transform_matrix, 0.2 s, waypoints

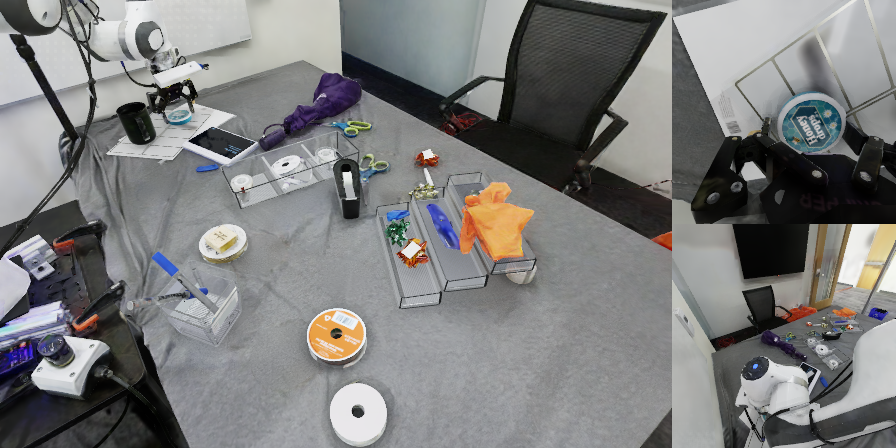R 527 539 13, 0 1 -100, -99 -13 -1, 88. Camera 284 -741 613, 39 62 -68, 82 -58 -5
matrix: 0.132 -0.991 0.005 0.527 -0.991 -0.132 0.010 0.539 -0.010 -0.006 -1.000 0.013; gripper: 0.088

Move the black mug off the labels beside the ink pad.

matrix: 0.138 -0.990 -0.004 0.525 -0.990 -0.138 0.000 0.535 0.000 0.004 -1.000 0.084
